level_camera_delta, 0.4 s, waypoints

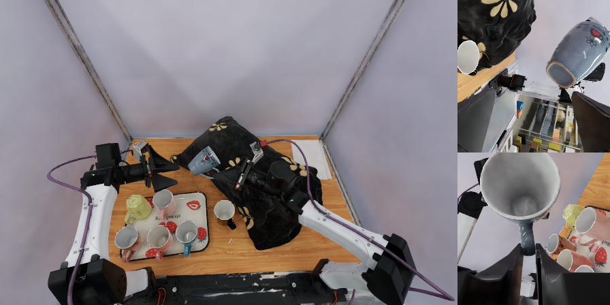R -28 550 340, -89 -2 45, 20 87 45, 13. L -178 571 356, 86 28 43, 27 -96 8, 84. Camera 891, 1 79 62, 100 -1 0

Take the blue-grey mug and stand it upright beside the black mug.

R508543465555499454487 L466562483494523534501
